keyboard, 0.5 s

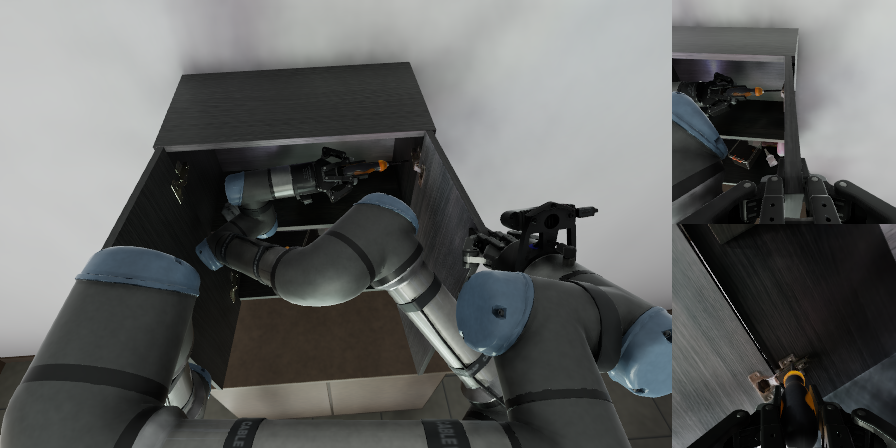R 47 594 652, 99 -4 16, -16 -50 85, 31. L 228 486 368, -13 53 84, 99 0 16, 17. Camera 1156, -2 78 63, 100 3 0

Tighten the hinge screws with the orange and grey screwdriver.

R> d3 r22 s12 k52 e1 l10 x18 L> x12
